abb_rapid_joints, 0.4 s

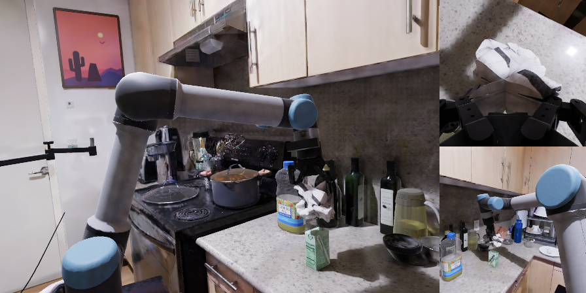R joints -191 -71 81 -98 -105 134, 620 -50 221, -8 -25 -96, -58 80 -16, 71. Camera 30 -668 473, 42 90 -11, 90 -42 -7
MoveAbsJ [-191.0,-70.9,80.7,-98.0,-105.2,134.3], vmax, fine, tool0;
g_MoveTo 70.8;

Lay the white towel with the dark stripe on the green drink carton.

MoveAbsJ [-193.0,-72.4,83.7,-101.8,-100.3,152.8], vmax, fine, tool0;
g_MoveTo 68.0;
